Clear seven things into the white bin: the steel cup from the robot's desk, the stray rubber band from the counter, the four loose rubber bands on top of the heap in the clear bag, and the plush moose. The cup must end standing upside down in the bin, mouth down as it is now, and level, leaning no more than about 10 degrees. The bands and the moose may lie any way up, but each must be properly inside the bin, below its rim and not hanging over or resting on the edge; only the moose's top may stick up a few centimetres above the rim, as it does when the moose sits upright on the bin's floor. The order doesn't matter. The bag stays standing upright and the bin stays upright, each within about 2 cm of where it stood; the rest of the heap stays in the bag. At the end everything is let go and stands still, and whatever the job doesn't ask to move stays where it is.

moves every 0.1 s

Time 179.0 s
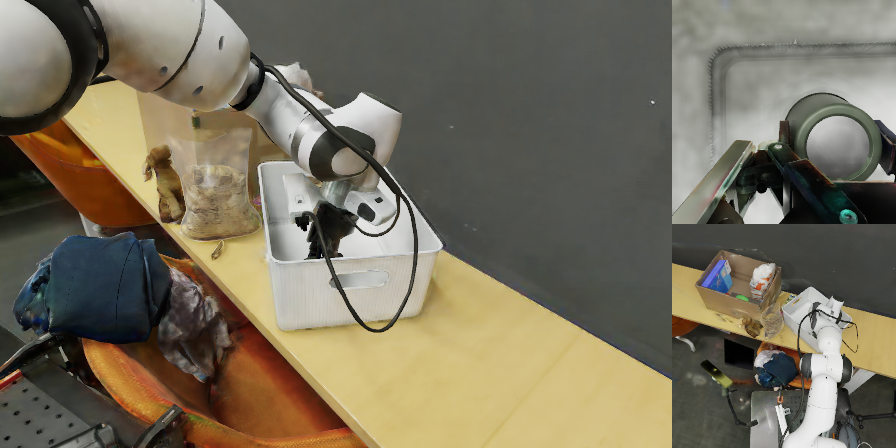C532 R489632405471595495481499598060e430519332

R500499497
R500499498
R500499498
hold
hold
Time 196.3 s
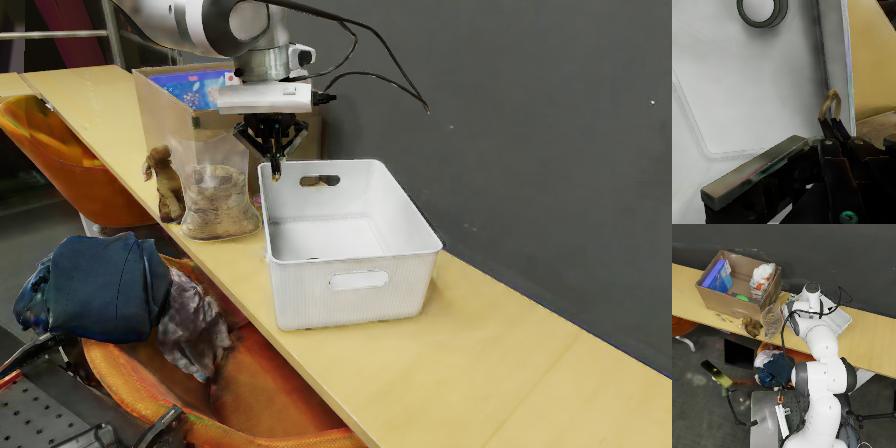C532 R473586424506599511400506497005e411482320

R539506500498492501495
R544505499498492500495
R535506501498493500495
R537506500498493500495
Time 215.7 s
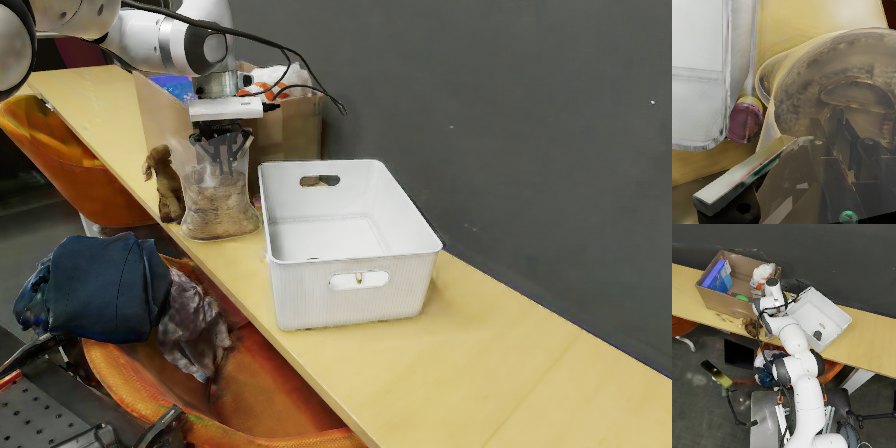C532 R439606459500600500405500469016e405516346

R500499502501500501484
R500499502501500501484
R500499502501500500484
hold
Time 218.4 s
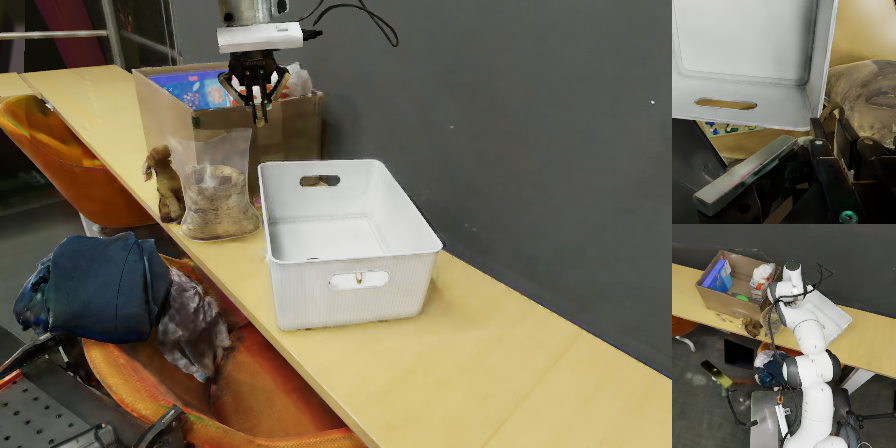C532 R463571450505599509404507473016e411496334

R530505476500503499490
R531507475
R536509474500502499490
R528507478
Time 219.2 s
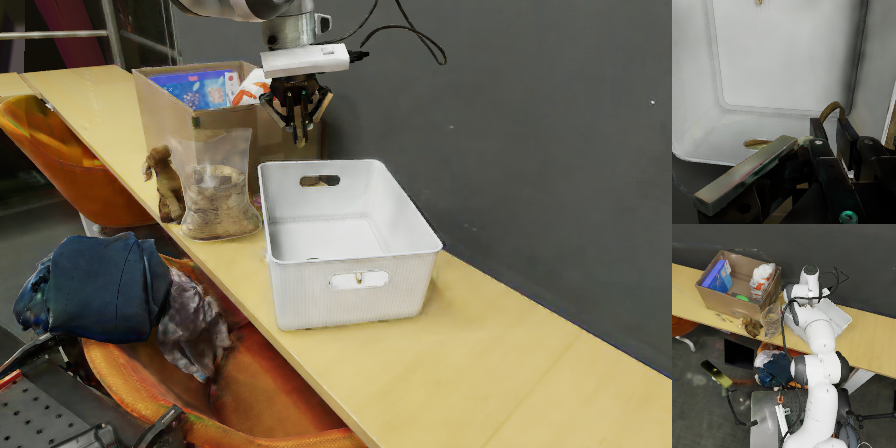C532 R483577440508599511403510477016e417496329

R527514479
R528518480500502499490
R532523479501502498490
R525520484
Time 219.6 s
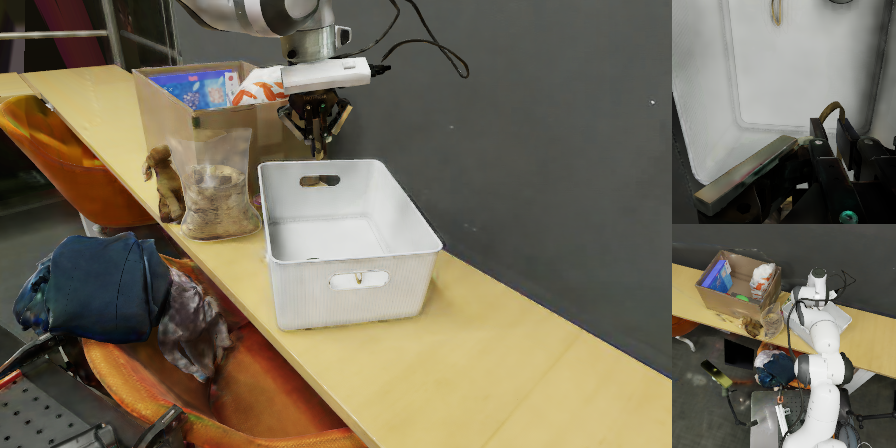C532 R492581434510599511403512479016e420496328

R524526485
R524531486501501499490
R526536486
R521530489
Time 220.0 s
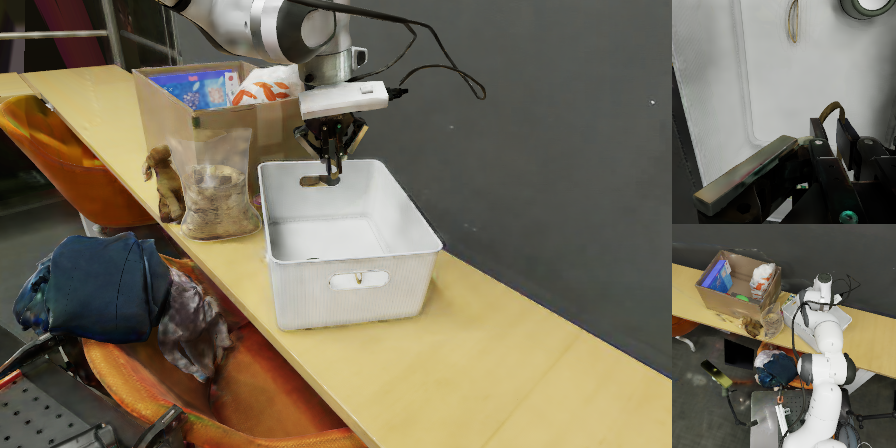C532 R499589430511599512403513480016e423499327

R519534490
R518536491
R519541492
R515534494
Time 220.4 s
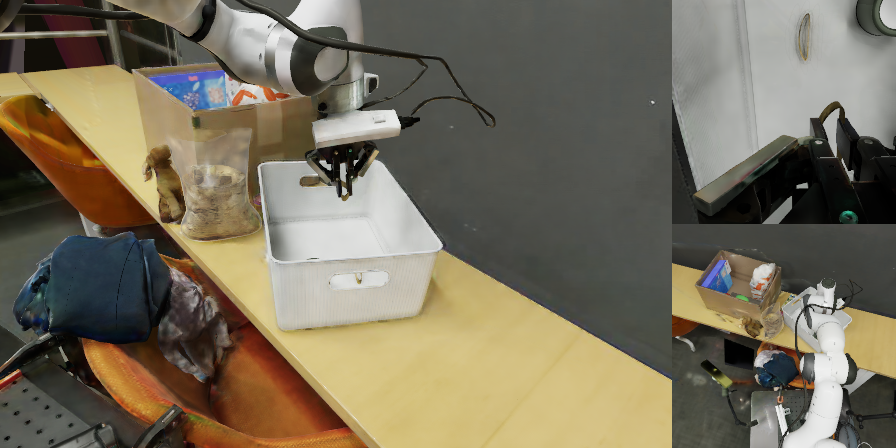C532 R504599427511599512403513480016e426503327

R515537495
R515539496
R516543496
R514535498
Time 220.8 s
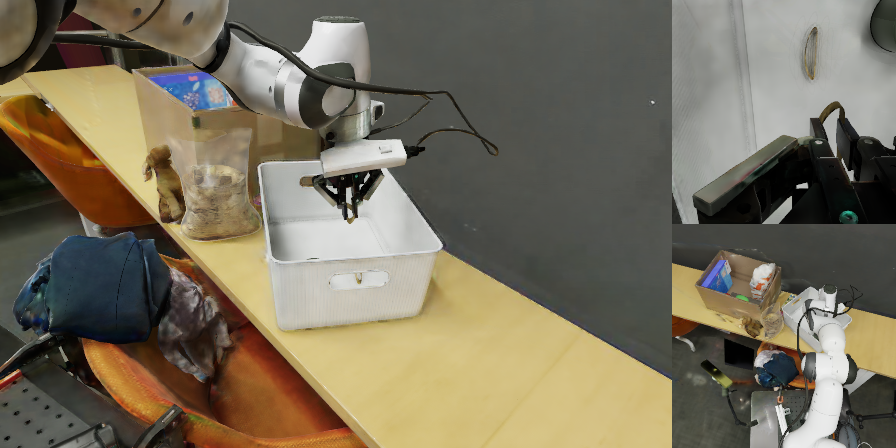C532 R507610425510599512403512480016e429508328

R515537498
R516538499
R516540499
R514532500
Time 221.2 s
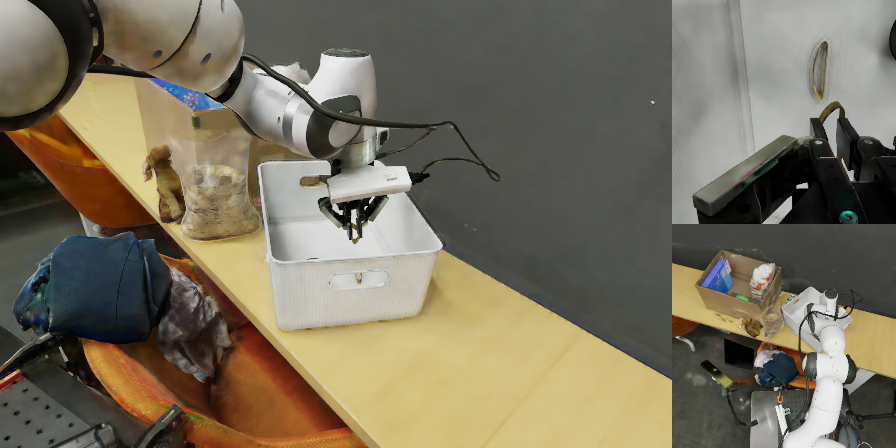C532 R510620423510599511403512481016e431515329

R513529500
R512525501
R512522501
R510518501
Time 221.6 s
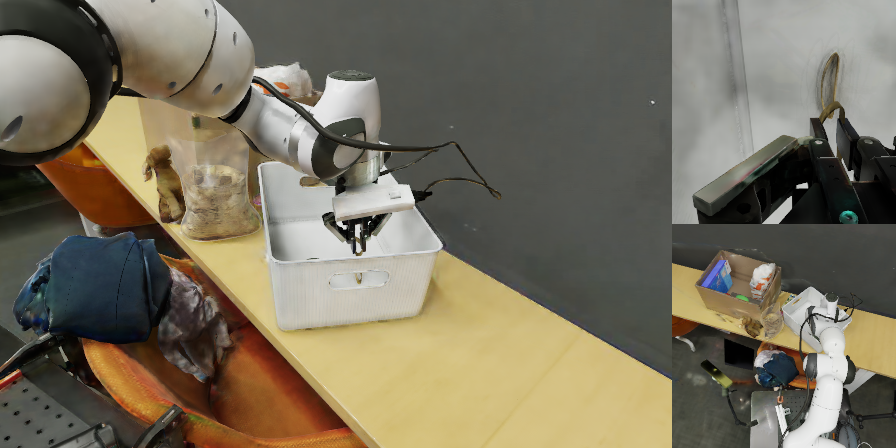C532 R512627422510599512403512481016e433520330

R509516501
R508515501
R508514501
R508513501
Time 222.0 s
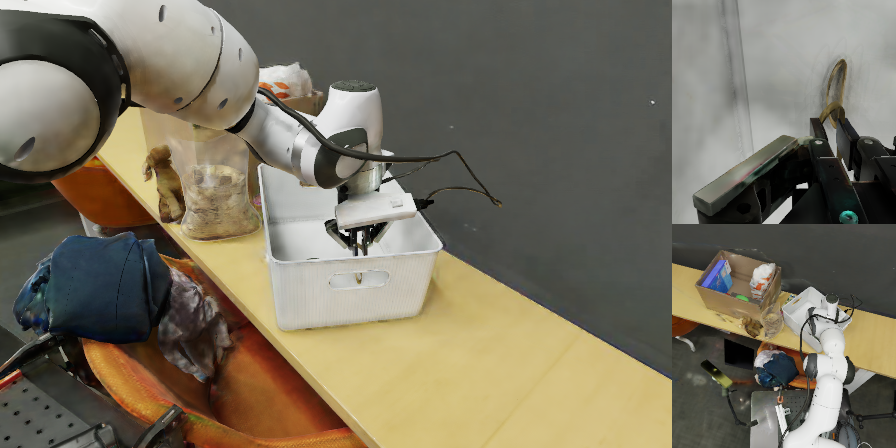C532 R514630422510599512403512481016e434523330

R508513501
R508513501
R507513501
R506510501
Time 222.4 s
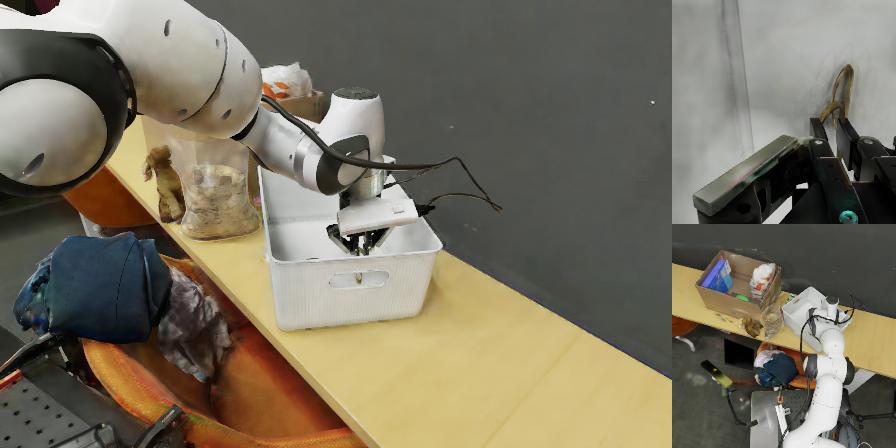C532 R514633422510599512403512481016e434525330

R505507501
R505505501
R505504501
R504504501
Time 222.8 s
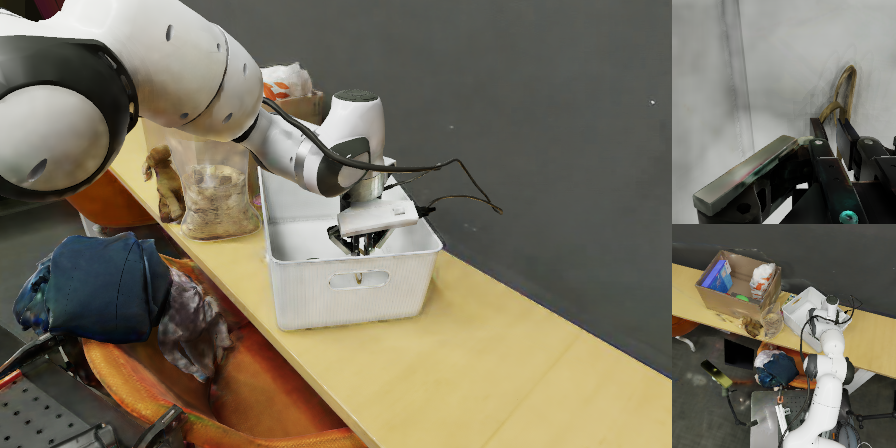C532 R515633422510599512403512481016e434526330

R504504500
R503504500
R502503501
R501502501
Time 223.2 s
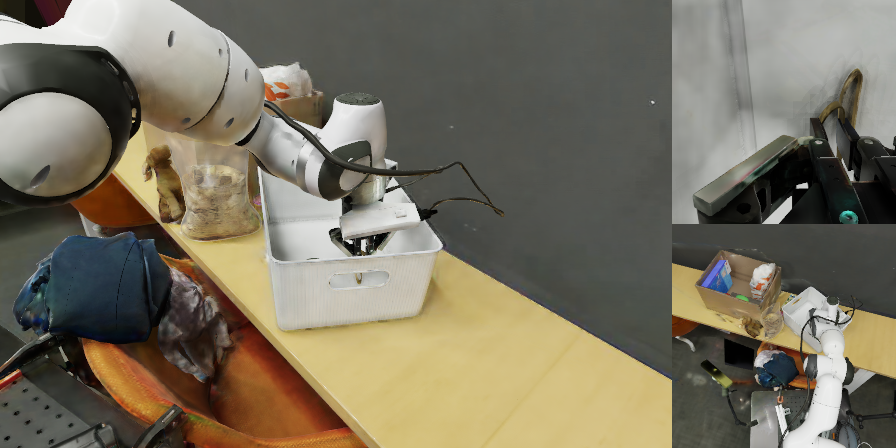C532 R516634422511599512403513481016e435527330

hold
hold
hold
hold
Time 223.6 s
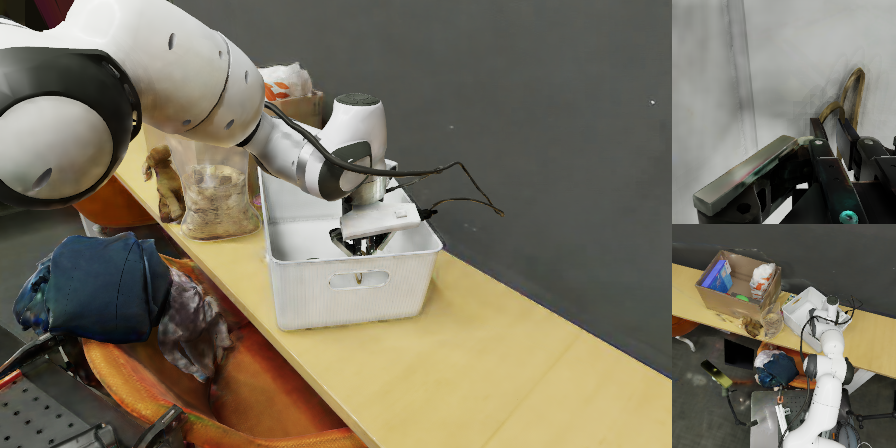C532 R516635422511599512403513480016e435528330

hold
hold
hold
R500499499500501500519
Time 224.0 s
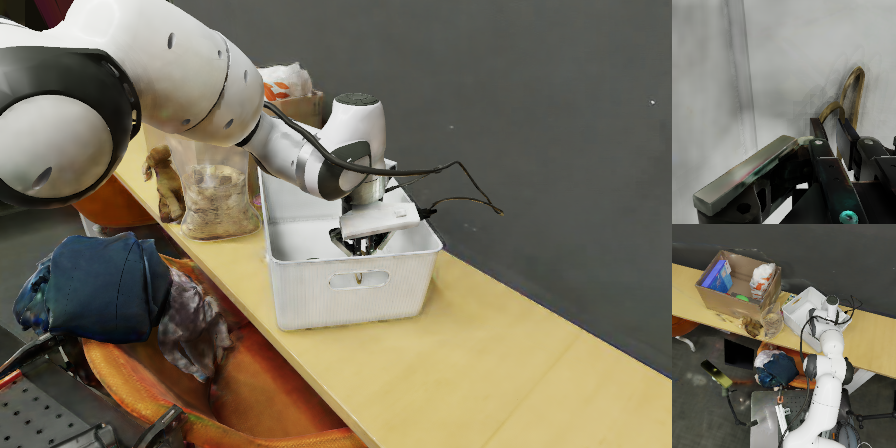C532 R516635422511599512403513480016e434528331

R500499499500501500519
R499499500500501500519
R499499500500501500509
hold
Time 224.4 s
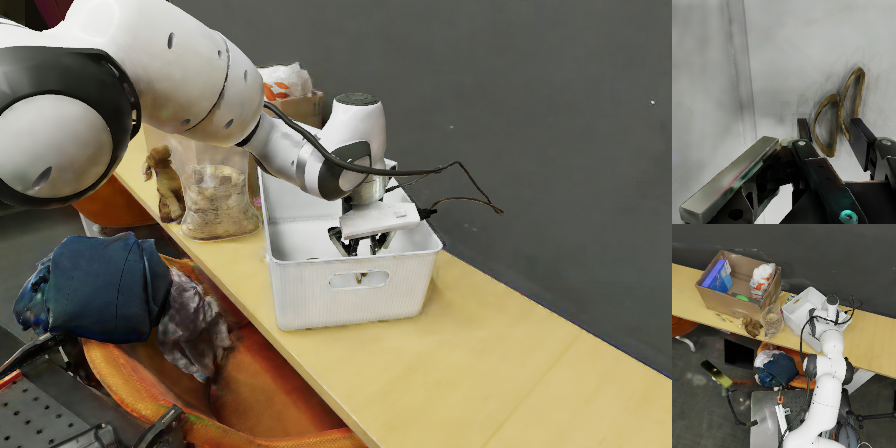C532 R516635422511599512403513480035e434528331

hold
hold
hold
hold
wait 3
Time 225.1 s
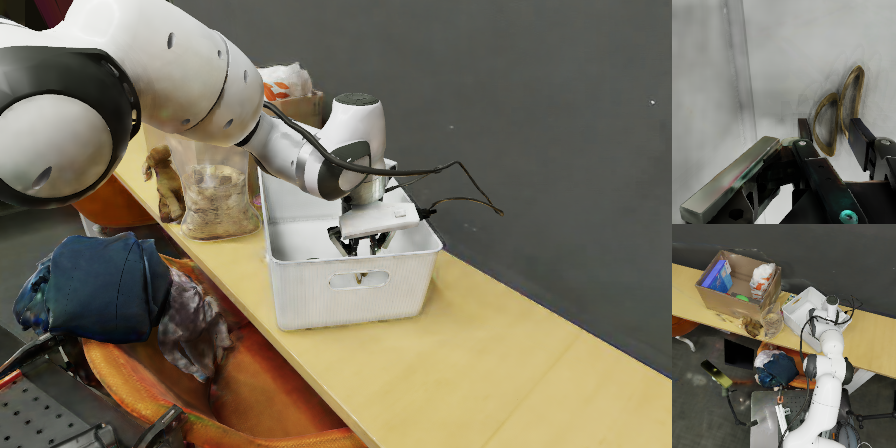C532 R516634422511599512403513481034e434528331

hold
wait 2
R493478501499500500506
R487456504499500500506
R481437505499500500505
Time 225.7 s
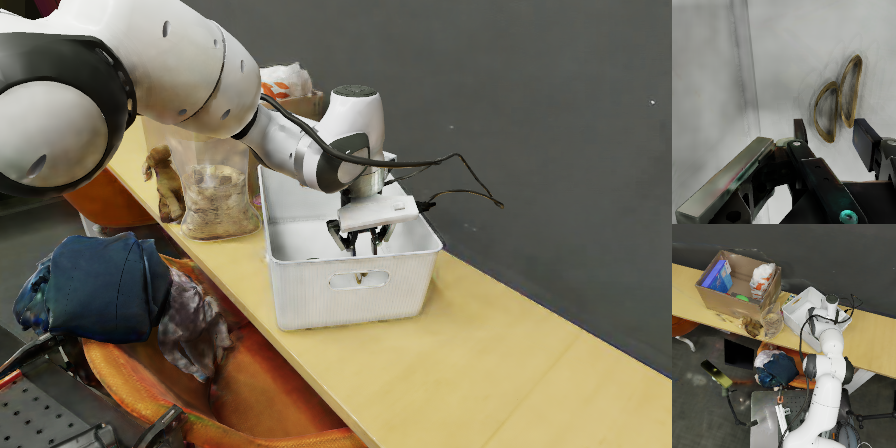C532 R515629424512598514403515482040e433524331

R475425504
R471423499497500502500
R468425496496500503500
R463431496496499503500
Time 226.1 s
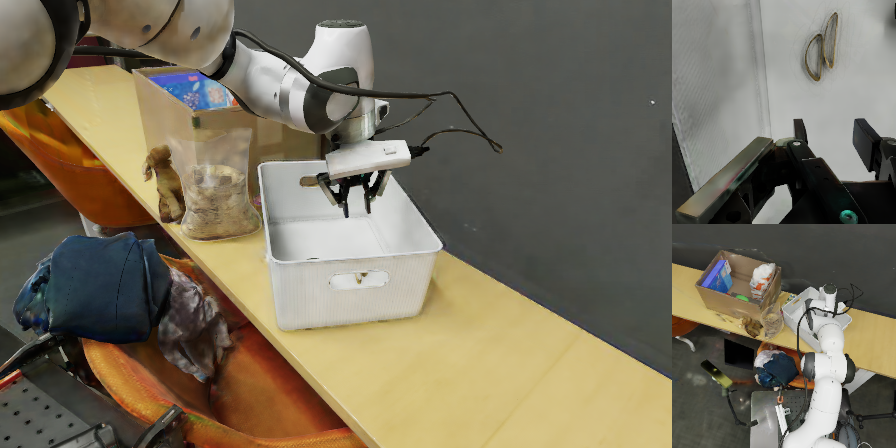C532 R511609429513598515403516482040e429511330

R458435498496499503500
R449443503496499504500
R443449506495498504500
R442461508494497504500
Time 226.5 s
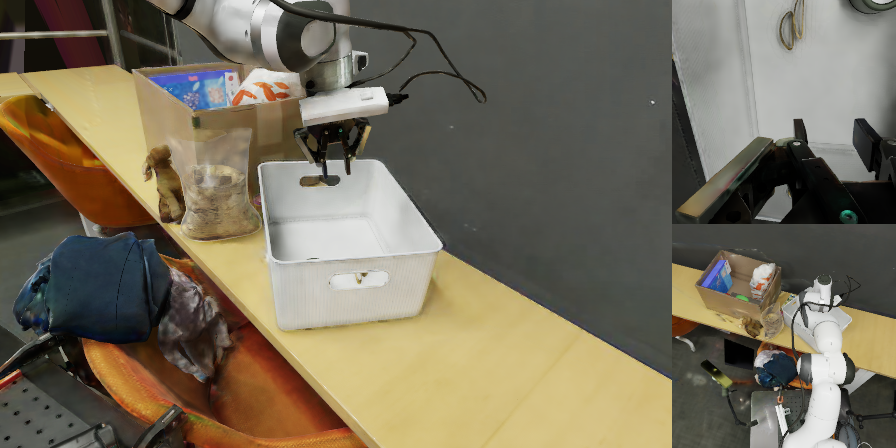C532 R497588432512598514403514481040e422498328

R445470508494497504500
R450477507494497504500
R466487501495498503500
R468488502496498503500
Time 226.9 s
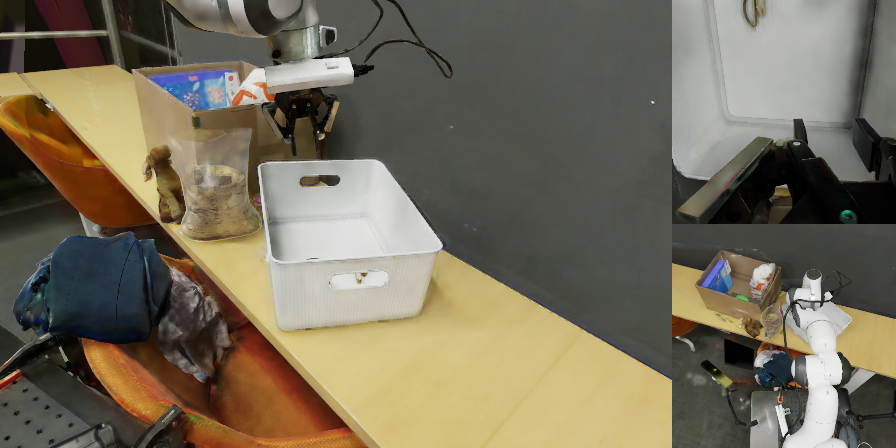C532 R484580437509599511403511479040e416494328

R466487503496498502500
R460484506495498502500
R467486503495498502500
R465485504495498502500
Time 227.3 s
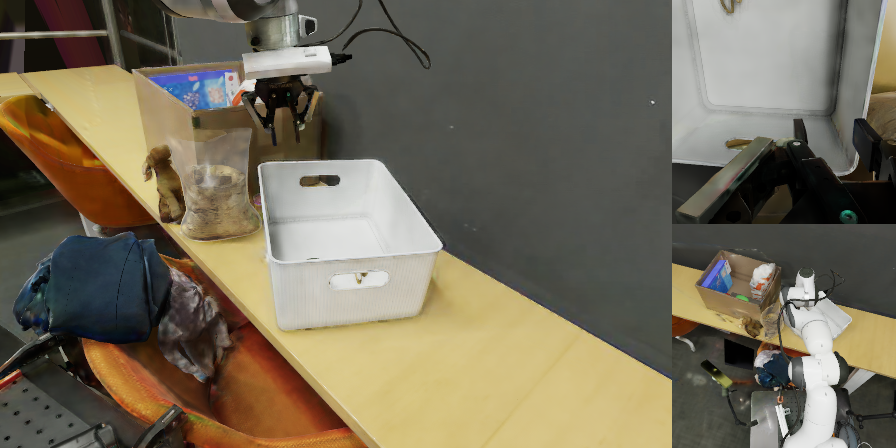C532 R474577440507599510403509478040e413492329

R464485506495498501500
R461484508495498501500
R470487506496498501500
R469487507496497501500
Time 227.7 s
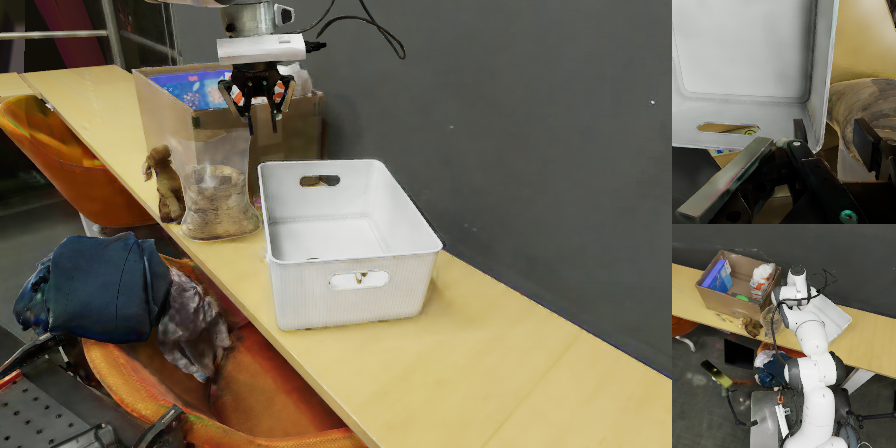C532 R462574443505600509403506476040e409490330

R468487508495497501500
R464486510495497501500
R472488508495498500500
R471490510496498500500
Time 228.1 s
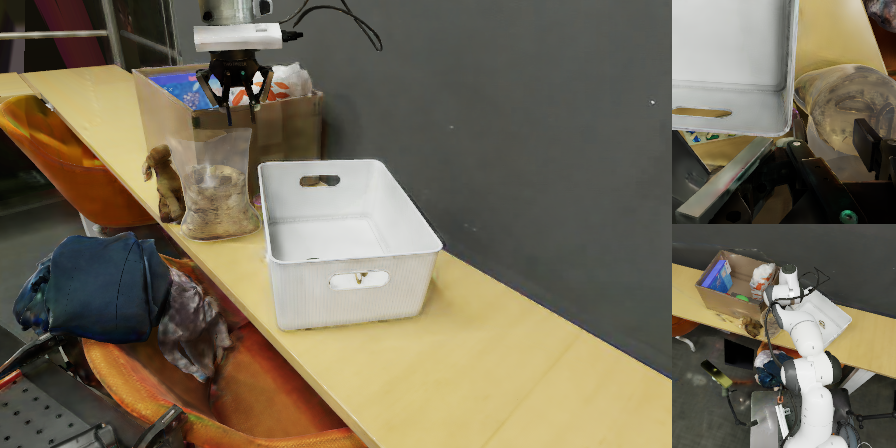C532 R452571447502600507403504474040e406490331

R469492511495498500500
R465493513495497500500
R474495511495498500500
R473498513496498500500
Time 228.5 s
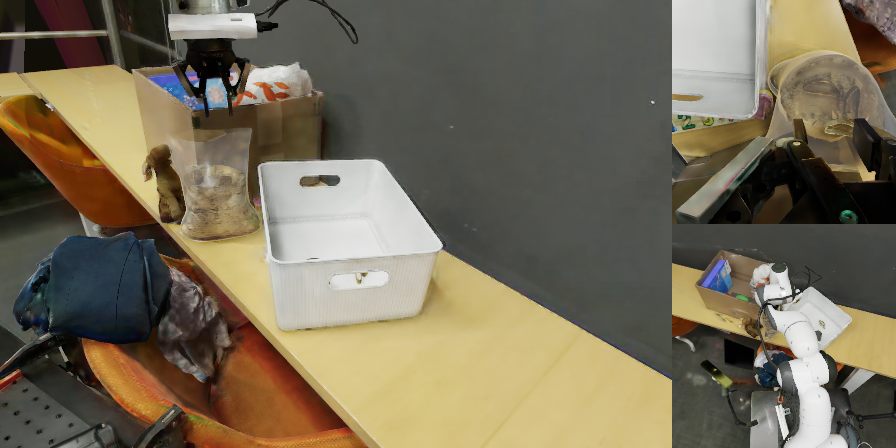C532 R442569449501600505404502473040e403490332

R472501515495498500500
R467503517495498500500
R476503514496498499500
R481515513497498499500
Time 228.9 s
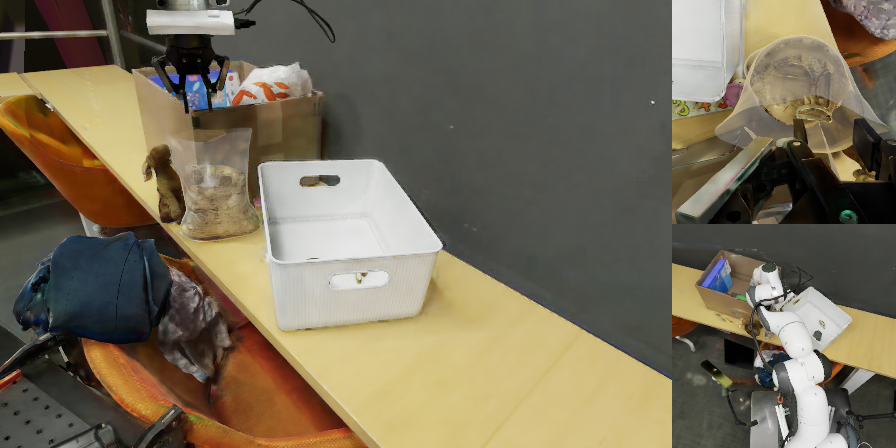C532 R430569453499600503404500471040e400493336

R487525511497499499500
R491529509497499499500
R497531508
R501529509
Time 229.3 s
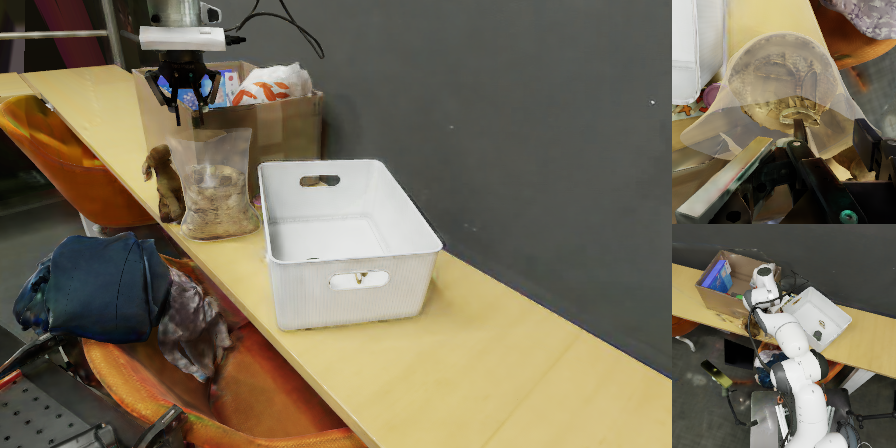C532 R425577454498600500404498470040e399496338

R504525508
R506518507
R505515506
R505513505
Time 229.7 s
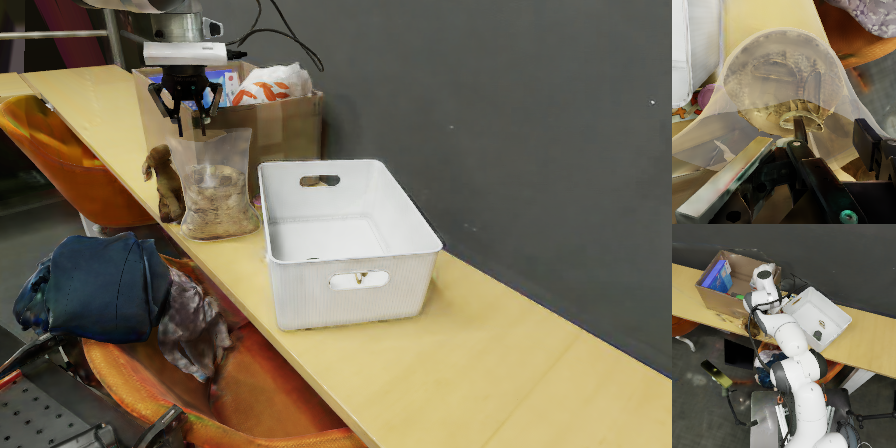C532 R425582455498600500404498471040e400498339

R505513504
R505513503
R505514503
R505514503
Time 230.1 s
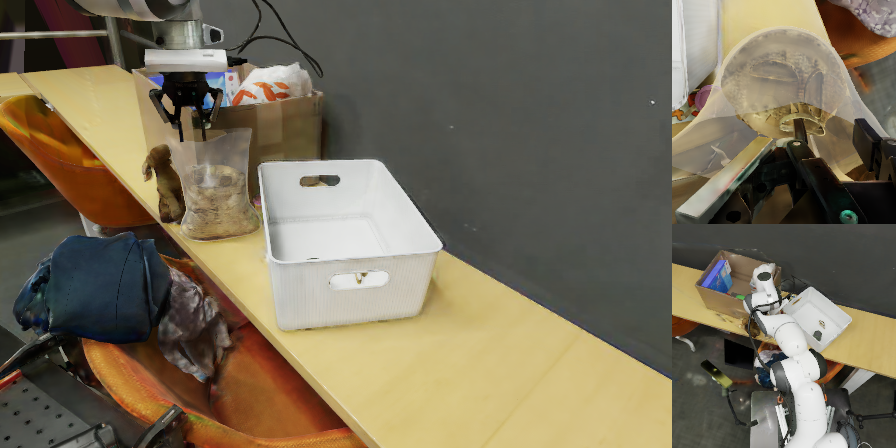C532 R425585455498600500404498471040e400498340

R506512503
R506509503
R506506503
R506504503
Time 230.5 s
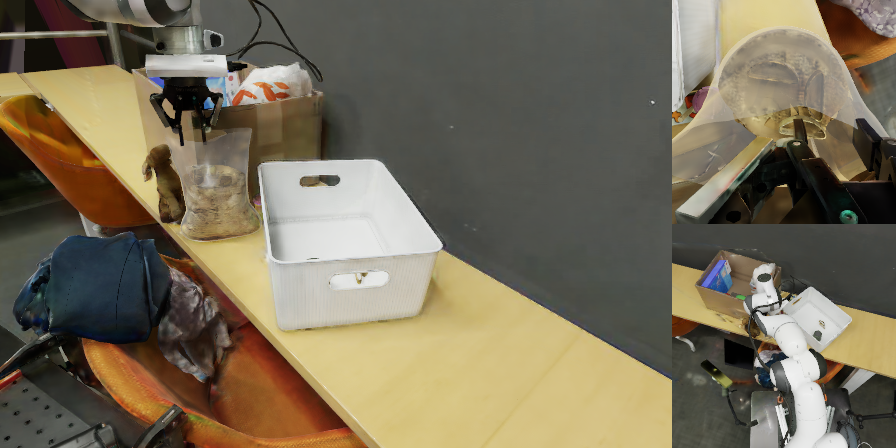C532 R425587455498600500404498471040e400499340

R506504503
R504504503
R502503503
R501501503
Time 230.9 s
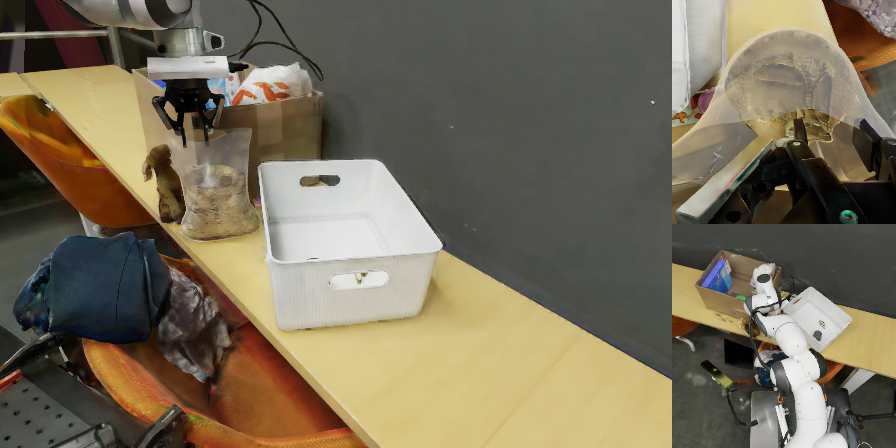C532 R426588455500600500405500470040e400499340

R501500503
R501498503
R500498502
hold
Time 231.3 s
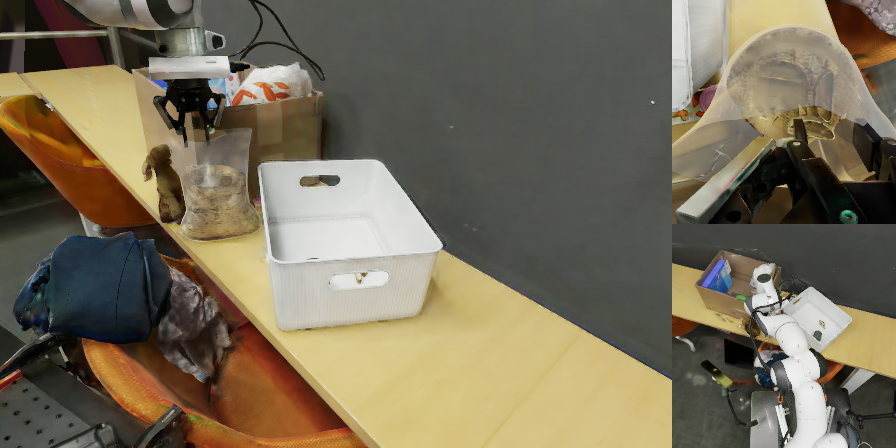C532 R427587456500600500405500470040e401500340

hold
hold
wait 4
R500514498
R500526497
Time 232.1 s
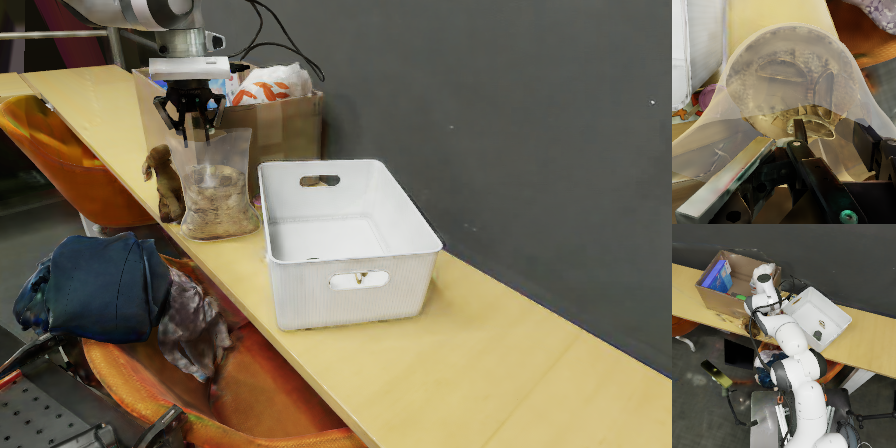C532 R427588456500600500405500470040e401500340

R500532497
R500534498
R500530499
R501524498
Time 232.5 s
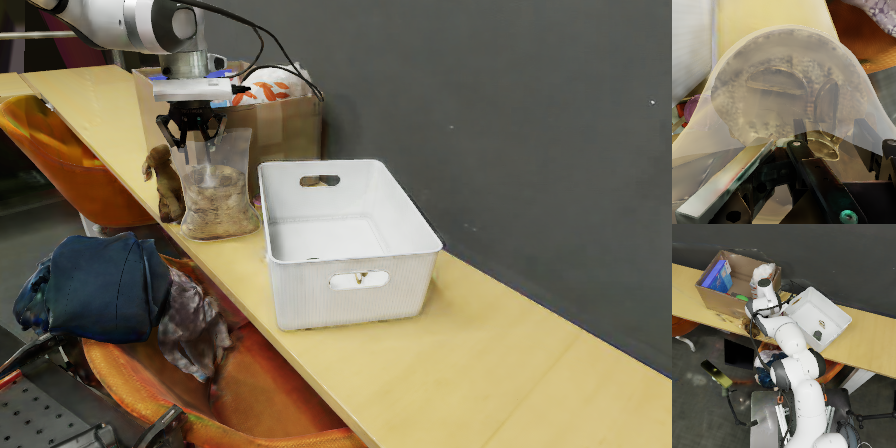C532 R426597456499600498405499470040e401504342

R501516498
R502512498
R502510498
R502510498
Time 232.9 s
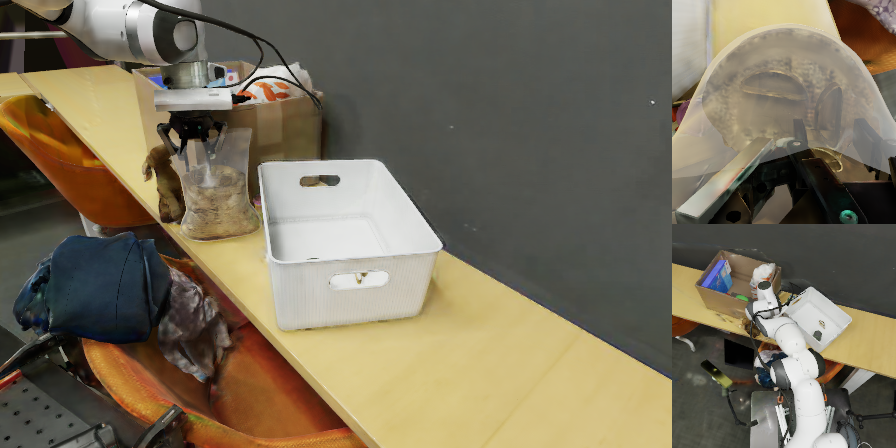C532 R425602456499600499405499470040e402505343

R502511497
R502512497
R502511497
R503508498
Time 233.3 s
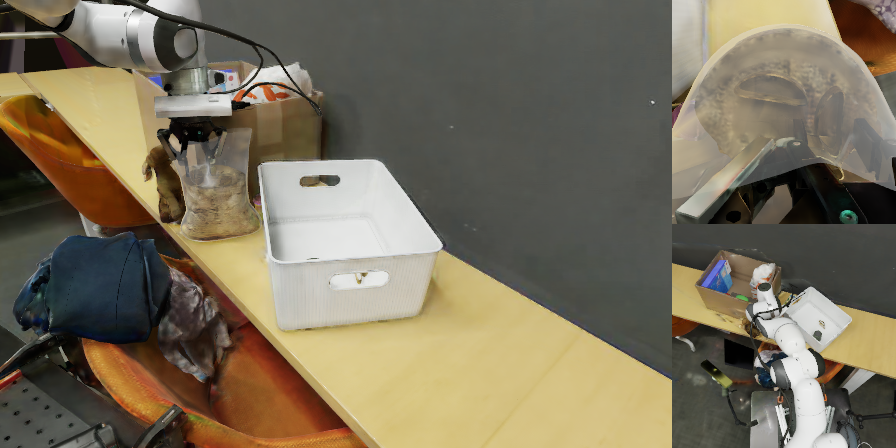C532 R425604455499600499405499469040e402506343

R503505498
R503503498
R503502498
R503502498
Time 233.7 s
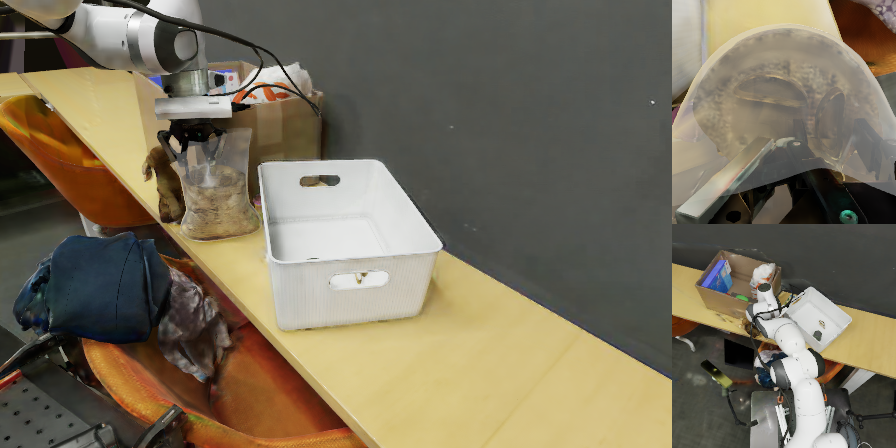C532 R425605455499600499405499470040e402506343

R503502498
R503501497
R502499497
R501497497
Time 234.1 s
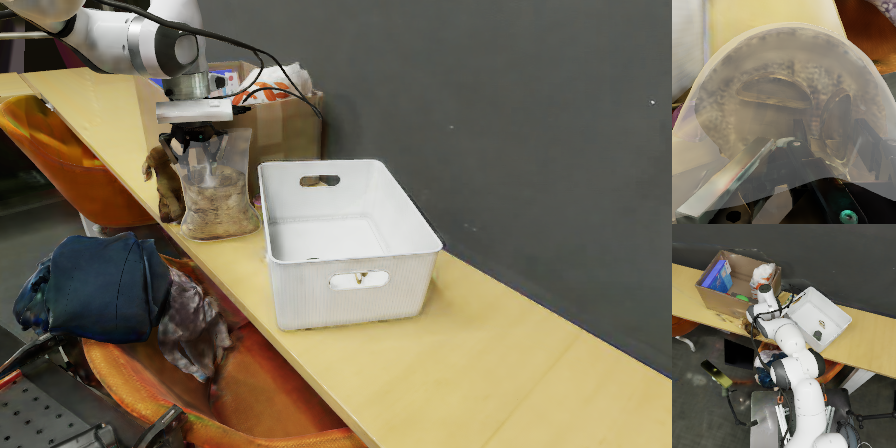C532 R426606456500600500405500470040e402506343

R501497496
R500497497
R499497498
R499498499
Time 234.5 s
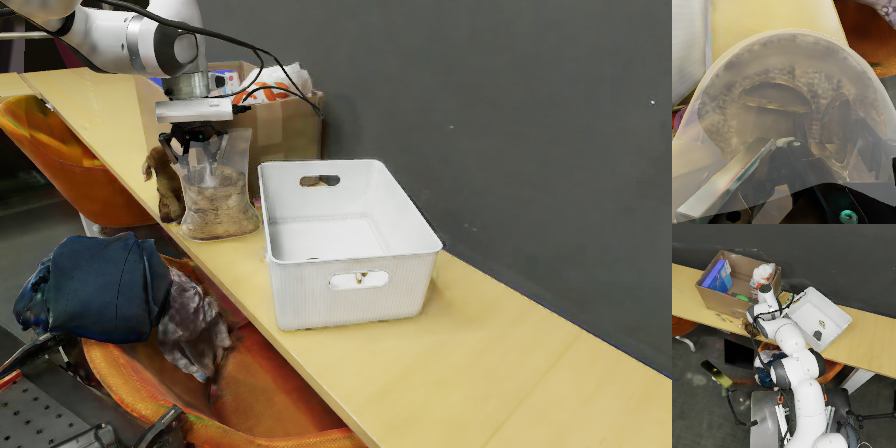C532 R426606455500600500405500470040e402505342

hold
hold
hold
hold
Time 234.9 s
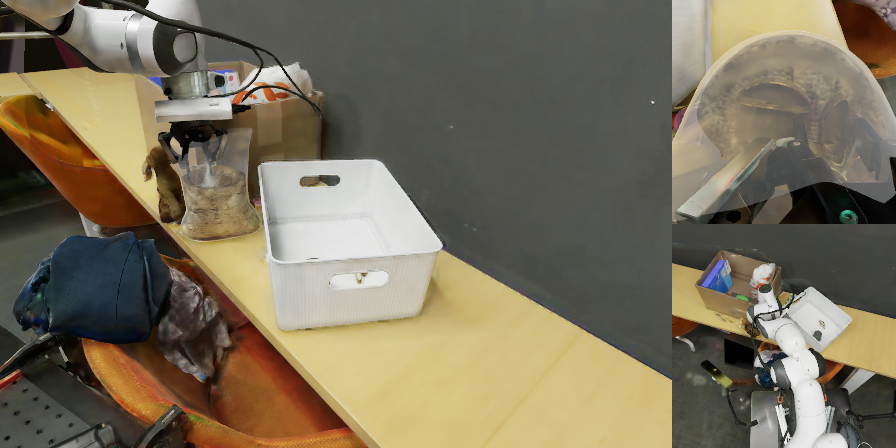C532 R426605455500600500405500470040e402504342

R500500501500500500460
R500500501500500500460
R500500501500500500463
R500500501500500500474
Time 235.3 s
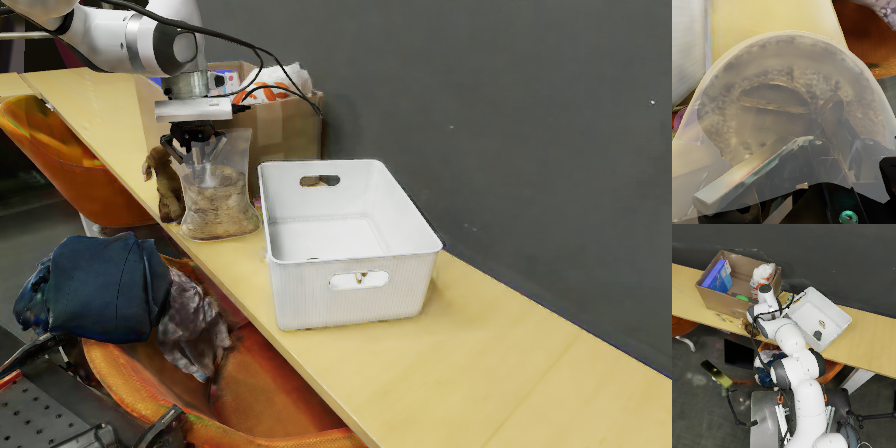C532 R426605455500600500405500470016e402504342

R500500501500500500484
R500500501500500500485
R500500501500500500485
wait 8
R503490505
R507481509
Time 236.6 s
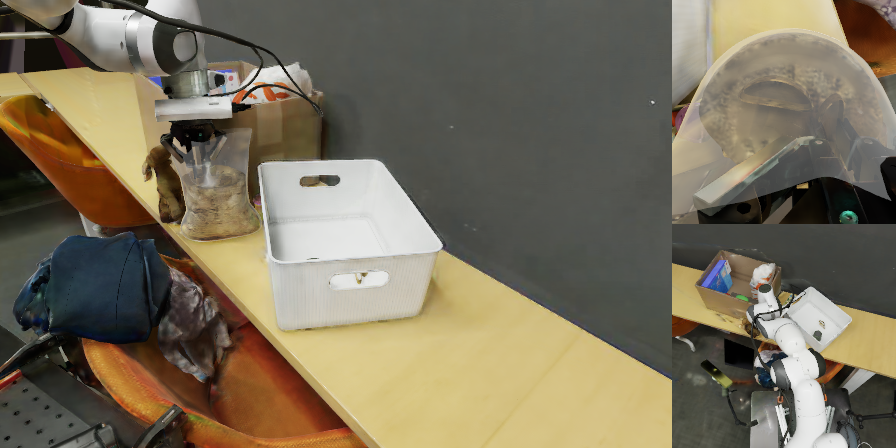C532 R426604455500600501405501470016e402504342

R507463509
R507449506
R505437503499499501490
R503428501
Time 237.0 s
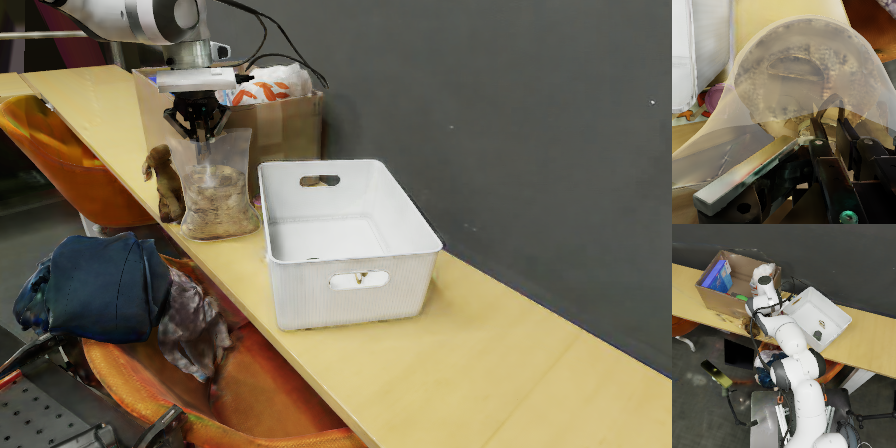C532 R429590459502600502404502471016e401503342

R510427495500498501490
R518430491
R529454483500499502490
R538476477
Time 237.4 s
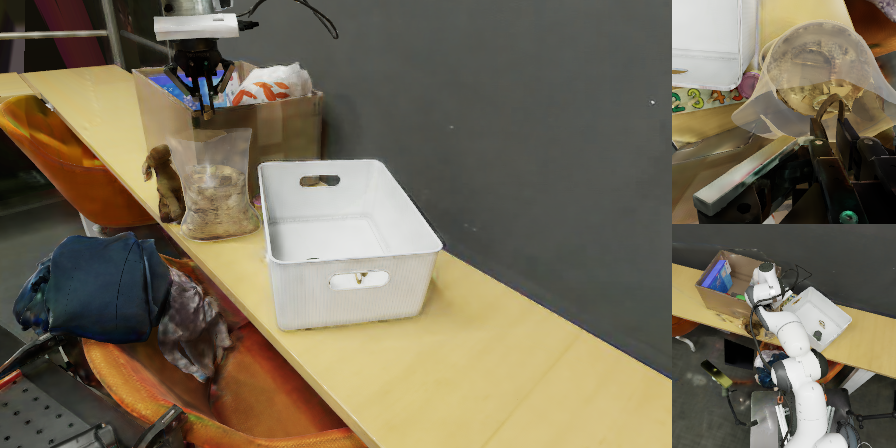C532 R435570458504600504404505473016e402499339

R543495473499499503490
R530504477498499503490
R527507476499499504490
R526507477500498503490
